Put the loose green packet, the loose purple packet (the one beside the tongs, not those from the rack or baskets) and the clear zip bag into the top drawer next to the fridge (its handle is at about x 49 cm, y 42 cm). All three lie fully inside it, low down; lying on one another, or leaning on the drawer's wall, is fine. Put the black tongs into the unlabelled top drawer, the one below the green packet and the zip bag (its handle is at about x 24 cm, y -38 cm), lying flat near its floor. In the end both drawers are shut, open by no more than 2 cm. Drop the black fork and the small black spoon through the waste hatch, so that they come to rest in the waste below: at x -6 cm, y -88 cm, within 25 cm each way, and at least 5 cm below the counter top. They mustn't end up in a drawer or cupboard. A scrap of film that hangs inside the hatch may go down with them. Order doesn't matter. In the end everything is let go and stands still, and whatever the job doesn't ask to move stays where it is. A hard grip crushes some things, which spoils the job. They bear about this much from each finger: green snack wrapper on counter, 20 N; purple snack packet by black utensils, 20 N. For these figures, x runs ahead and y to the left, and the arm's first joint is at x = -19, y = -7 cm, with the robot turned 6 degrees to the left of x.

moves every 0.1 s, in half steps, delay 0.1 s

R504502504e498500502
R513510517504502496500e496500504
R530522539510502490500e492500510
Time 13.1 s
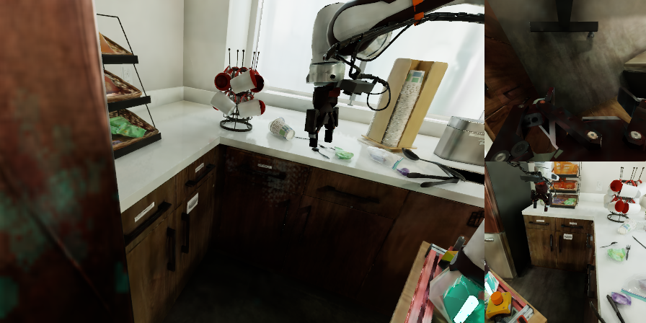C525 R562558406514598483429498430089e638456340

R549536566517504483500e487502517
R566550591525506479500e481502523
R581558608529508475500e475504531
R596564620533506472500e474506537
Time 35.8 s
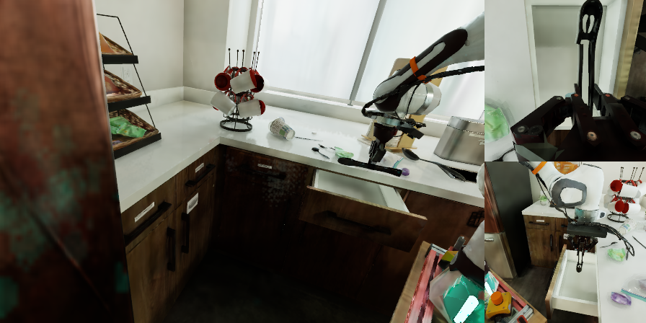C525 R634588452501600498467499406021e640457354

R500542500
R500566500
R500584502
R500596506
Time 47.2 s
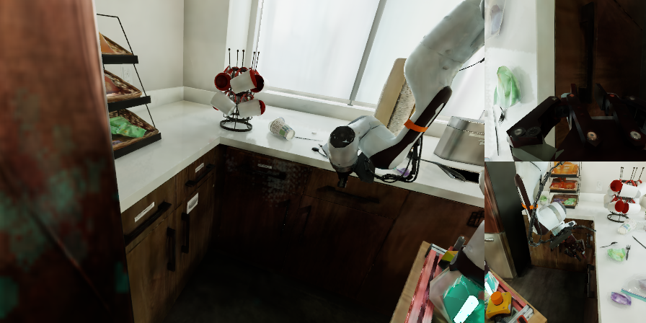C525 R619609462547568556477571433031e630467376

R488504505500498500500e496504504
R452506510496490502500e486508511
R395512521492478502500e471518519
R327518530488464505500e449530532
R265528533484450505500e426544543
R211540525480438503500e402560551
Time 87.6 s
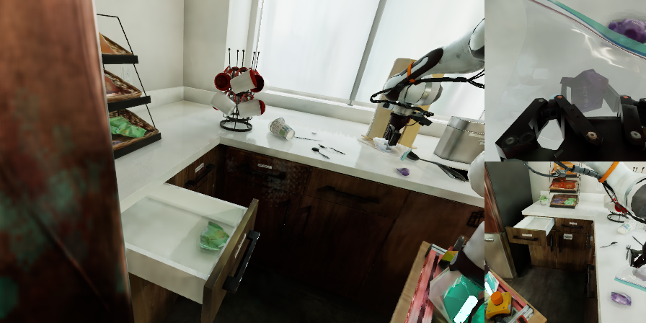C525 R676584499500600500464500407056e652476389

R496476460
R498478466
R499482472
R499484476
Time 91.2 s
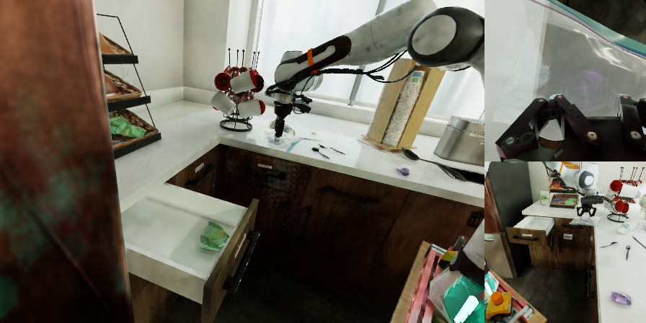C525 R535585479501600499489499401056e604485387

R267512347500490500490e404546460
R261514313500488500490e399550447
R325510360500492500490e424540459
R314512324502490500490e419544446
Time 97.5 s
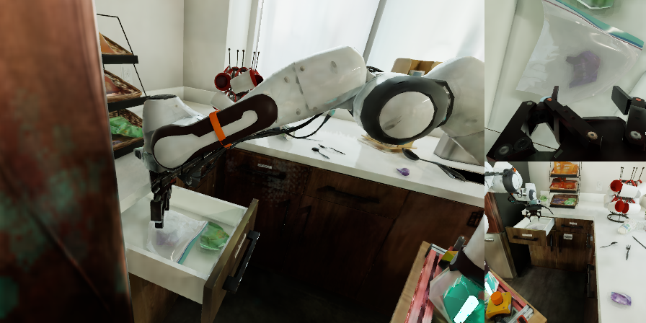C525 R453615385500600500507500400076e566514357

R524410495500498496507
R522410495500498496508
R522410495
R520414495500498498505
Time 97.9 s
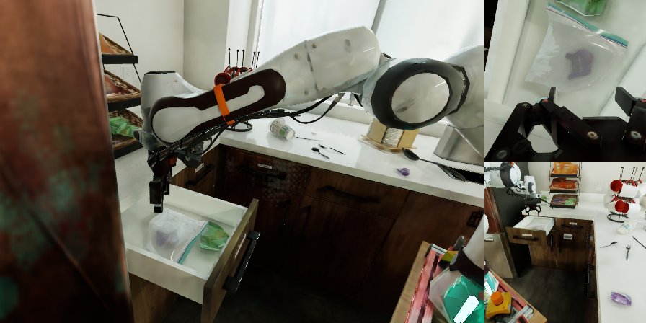C525 R454603385501600499507499400086e568508356

R518418495
R518442495
R516466495
R516486495
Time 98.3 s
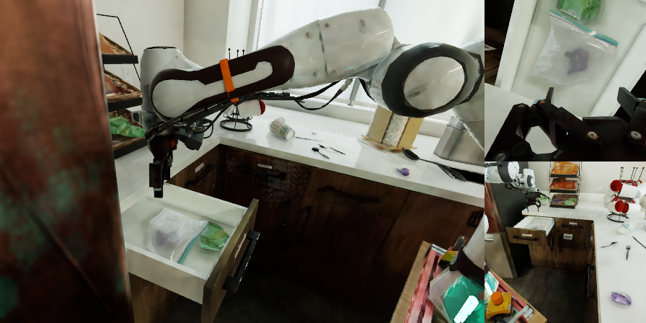C525 R454593385500600499507499400088e569504356

R516498495
R514500495
R514498497
R512496497
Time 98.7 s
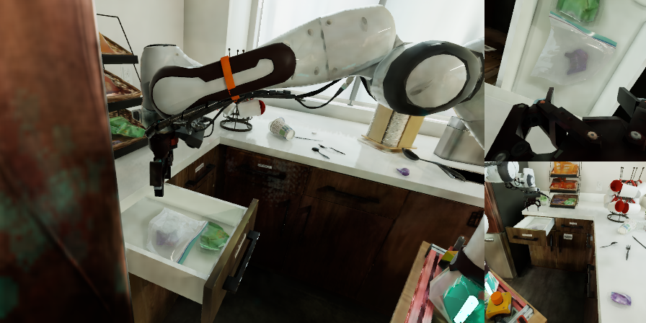C525 R455593385501600499507499400088e570503356

R510494498
R506494500
R502496500
hold
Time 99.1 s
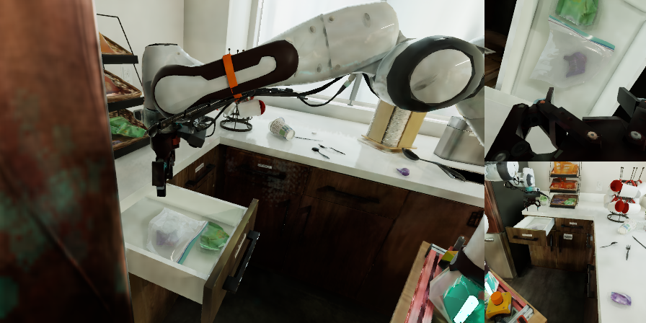C525 R456592385502600499507499400088e570501356

R496502502
R494504502
R494502502
R494502502
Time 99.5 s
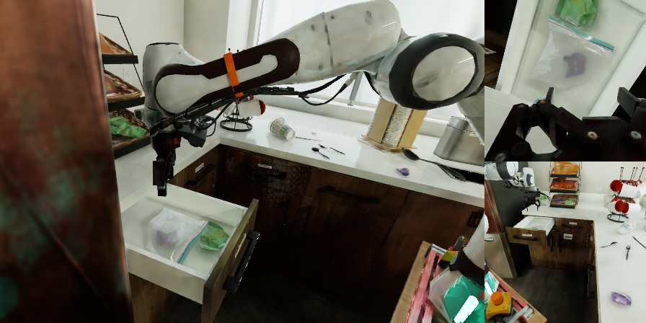C525 R456592385502600499508499400088e571501356

R496502502
R496502502
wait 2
R503502514e500502502
R514500545502508500500e505498514
R534498595502518500500e516490533
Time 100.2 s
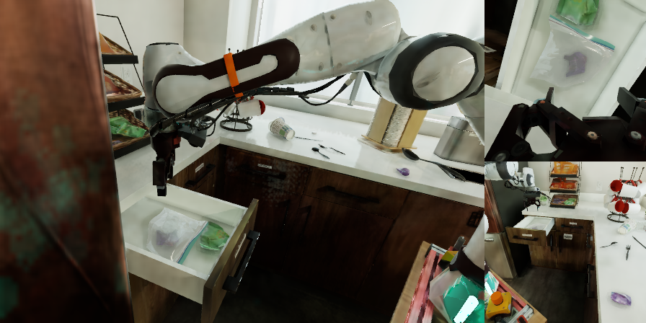C525 R456592386501600500508500400088e571501357

R563496649500528500500e529482557
R600492704498540500500e546470576
R640488746498552500500e564458591
R614486677498540500500e553462566
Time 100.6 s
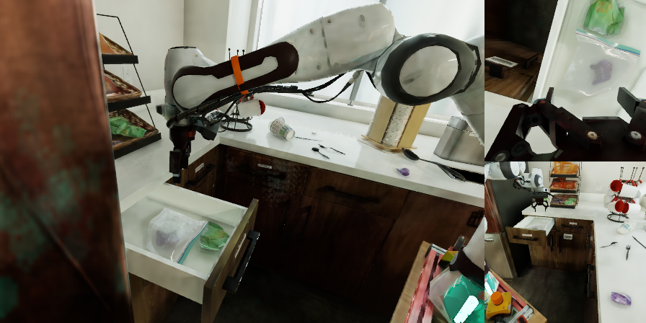C525 R467592414501600501493501400088e575499365

R641484682498546500500e567454567
R677482692498554500500e581448568
R735482727498568500500e604440577
R690484669496554500500e585450556
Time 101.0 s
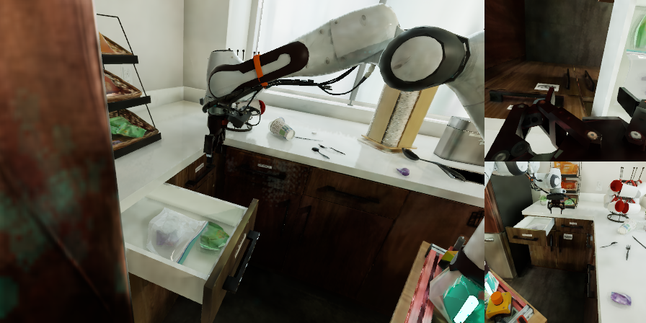C525 R488591443501600500472501404088e584495376

R730482673496560500500e601446555
R766482666498566500500e614442547
R703486613498552500500e589452530
R756484618498560500500e607446527
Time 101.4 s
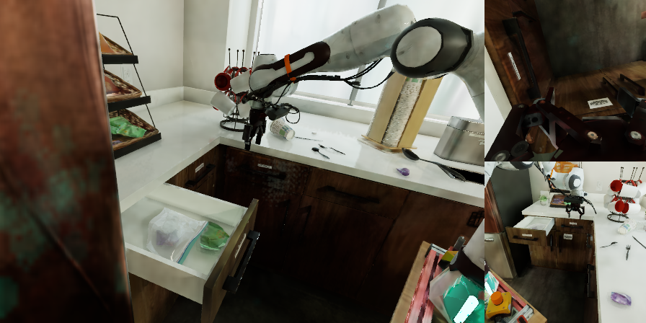C525 R530590479501600499442500419088e601488387

R799484610498570500500e623442518
R728486572500556502500e594452508
R775484563500562502500e610448499
R806484542500568502500e618444487
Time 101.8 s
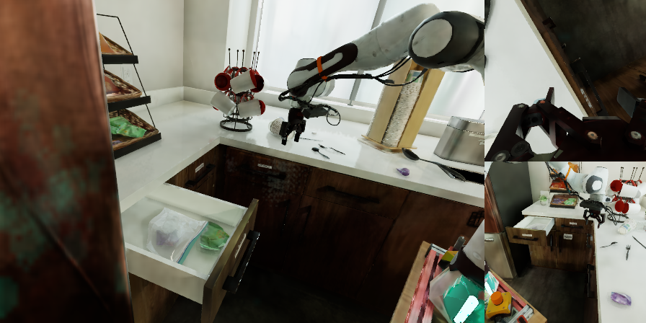C525 R567589495501600499423500436088e615483392

R727486517500554502500e589454484
R762484502500560502500e599452473
R779484479500566502500e600452463
R703486473500552502500e573462467
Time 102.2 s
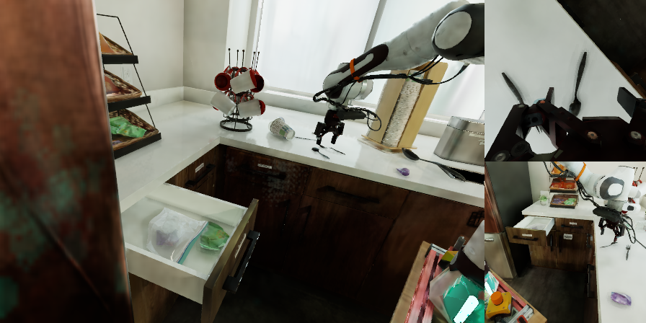C525 R616588501501600498406500465088e632477391

R724486456500556502500e578460458
R729486437500558502500e576460450
R744488419502564502500e577460442
R742488405502562502500e573460437
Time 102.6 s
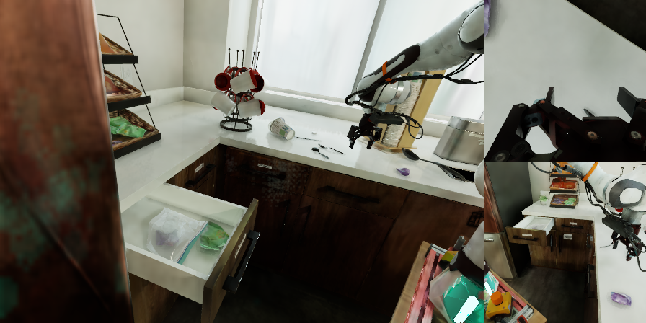C525 R655587495500600498400500492088e644472386

R709488398502558502500e559464437
R658488407502550502500e543468442
R605488425502540500500e526474453
R556490449502528500500e512482465
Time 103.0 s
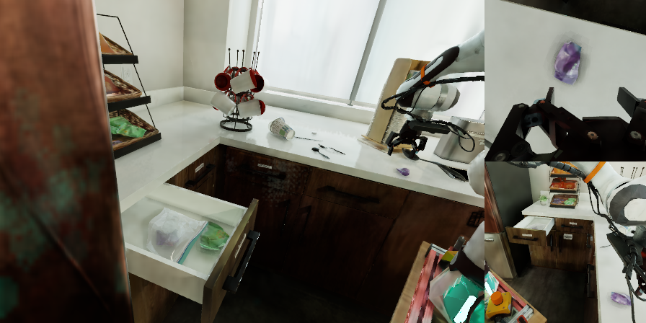C525 R685587482500600498401500515088e653469380

R517490473502516500500e503488478
R496492490500510500500
R488492499500508500500
R488492501500506500500
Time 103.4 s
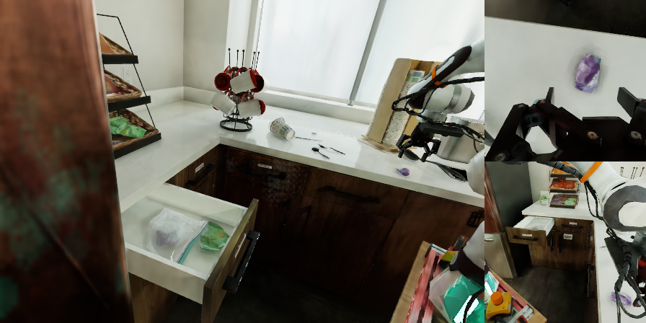C525 R691586477500600499402500522088e654467377

R488492501
R488492501
R490492500
R494494498
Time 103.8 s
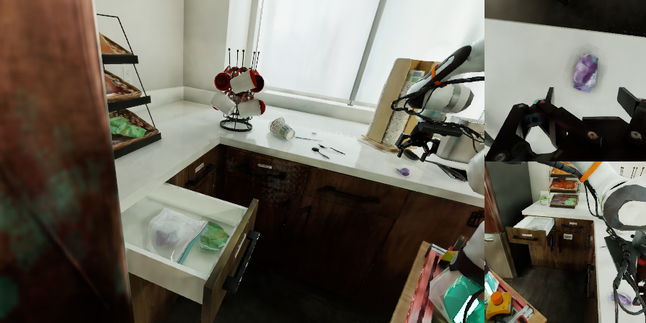C525 R690586478499600499403500523088e654467376

R500496498
R504498496
R504500496
R504502496
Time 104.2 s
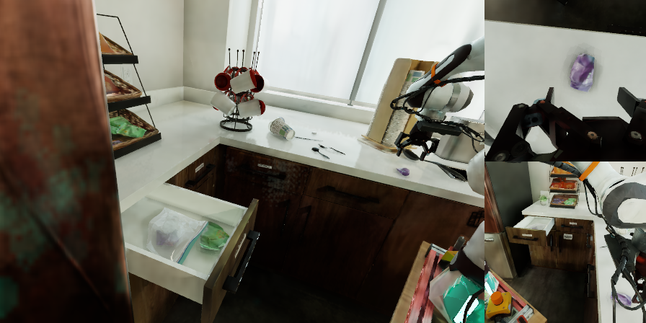C525 R689585478499600499403500524088e654467376

R504502498
hold
hold
hold
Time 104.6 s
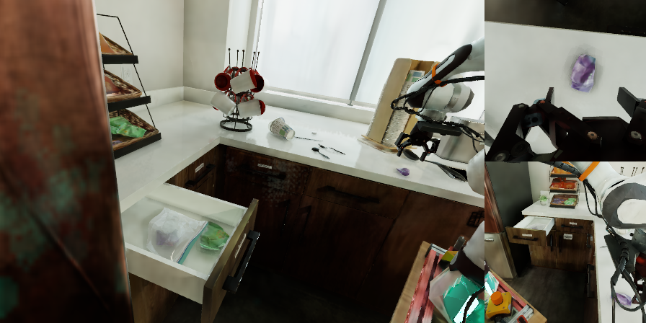C525 R690585477499600499403500525088e654467376

hold
R500512496500500500476
R498522494500498500476
R496528494500498500479
R496530496502498500489
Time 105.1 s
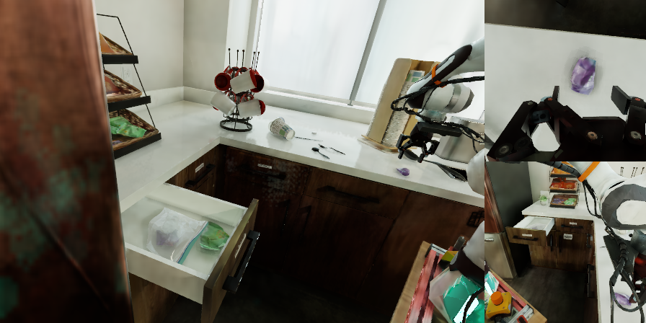C525 R689587476499600498403500524070e654467376

R498530502
R500528506
R502530506
R502530508
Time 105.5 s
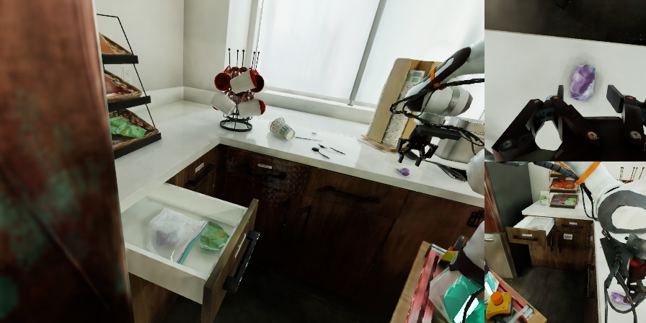C525 R688590474499600497403499524064e654467376

R502528510
R503522512
R505516514
R505512514
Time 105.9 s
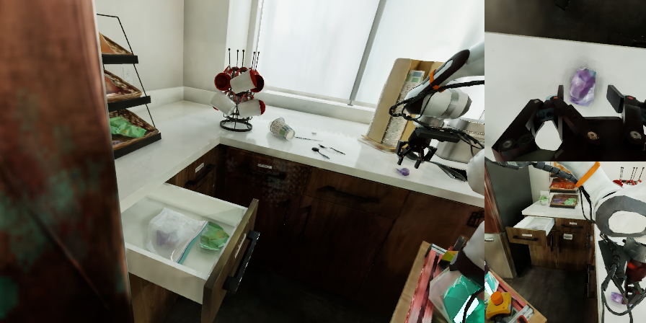C525 R688591474499600497403499524064e654467376

R507512514
R505512512
R502510508
R502506504
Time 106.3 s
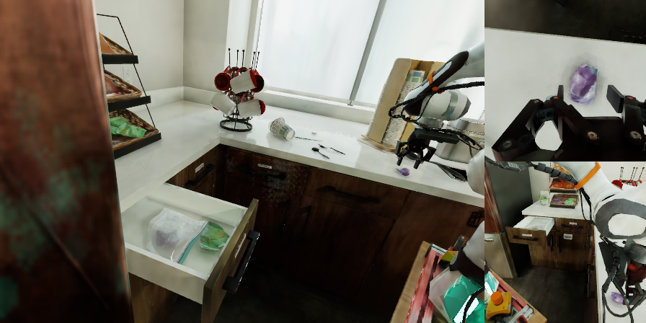C525 R688593475499600499403500524064e654467377

hold
hold
R500496502
R500496502
R500496502
R500496502
R500496502
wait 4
